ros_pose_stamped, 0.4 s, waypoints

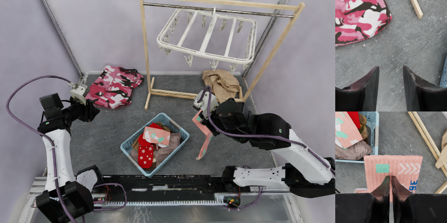R 155 -150 345, 70 46 -54, 69 -64 34, 2. L 278 312 237, 81 -39 -43, -43 -90 1, 32. Camera -193 1 891, 57 -2 -82, -1 -100 2
right_pose: {position: {x: 0.1554, y: -0.1504, z: 0.3453}, orientation: {x: -0.769, y: -0.421, z: -0.479, w: 0.040}}
right_gripper: {position: 0.0025}
left_pose: {position: {x: 0.2778, y: 0.3121, z: 0.2369}, orientation: {x: 0.826, y: -0.187, z: 0.518, w: 0.121}}
left_gripper: {position: 0.0322}

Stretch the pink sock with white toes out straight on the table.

right_pose: {position: {x: 0.1944, y: -0.1015, z: 0.3732}, orientation: {x: -0.709, y: -0.377, z: -0.588, w: 0.096}}
right_gripper: {position: 0.0000}
left_pose: {position: {x: 0.2775, y: 0.3120, z: 0.2369}, orientation: {x: 0.826, y: -0.187, z: 0.518, w: 0.121}}
left_gripper: {position: 0.0314}
